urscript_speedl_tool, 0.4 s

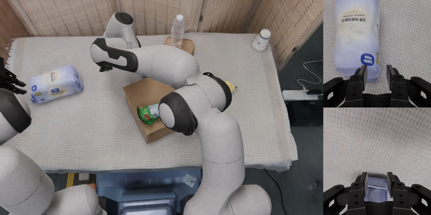R -264 988 645, -43 90 -3, 34 13 -93, 30. L -585 959 510, 42 90 15, 34 -1 -94, 30. Camera 1121, 1 92 40, 100 -2 0

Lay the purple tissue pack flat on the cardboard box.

speedl(in_tool([-0.041, -0.047, 0.060, 0.03, -0.12, -0.03]), a=5) # right
rq_move(165) # right
speedl(in_tool([-0.061, -0.058, -0.006, 0.01, 0.01, -0.03]), a=5) # left
rq_move(164) # left
